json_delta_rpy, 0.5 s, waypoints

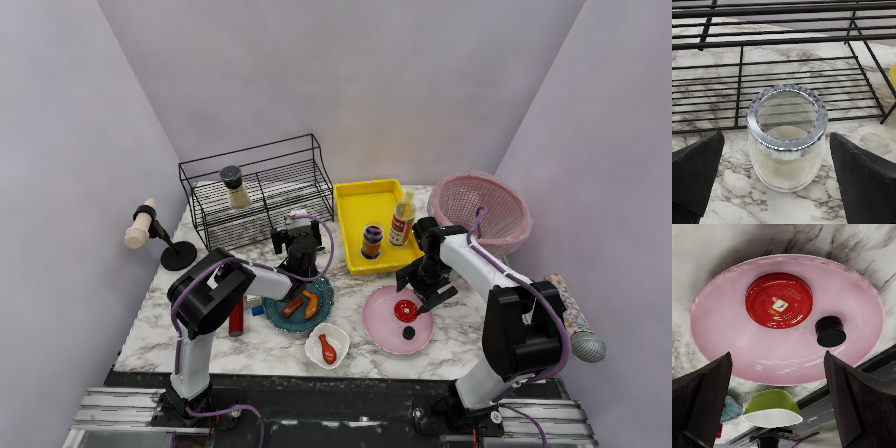R 260 -219 80, -2 0 -100, -85 -52 2, 77. L 465 118 109, 95 31 -7, 31 -95 0, 87. Camera -104 -24 846, 63 1 -78, 2 -100 0

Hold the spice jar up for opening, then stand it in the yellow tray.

{"right": {"rotation": {"roll": 0.1, "pitch": 0.3, "yaw": 0.0}, "grip": 0.87}, "left": {"position": {"x": 26.3, "y": -0.6, "z": -32.8}, "rotation": {"roll": 0.5, "pitch": -3.0, "yaw": -2.8}, "grip": 1.00}}
